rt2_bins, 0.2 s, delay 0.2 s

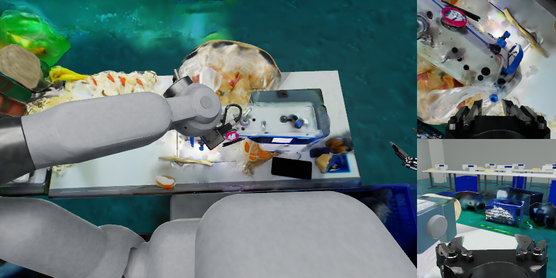R 303 -580 231, 86 44 -26, 46 -89 1, 88. L 395 78 271, 39 11 -92, -56 81 -14, 33. Camera 106 29 945, 28 -1 -96, -4 -100 0

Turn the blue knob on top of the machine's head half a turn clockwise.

0 128 128 128 128 128 128 0 128 128 125 128 128 128 171
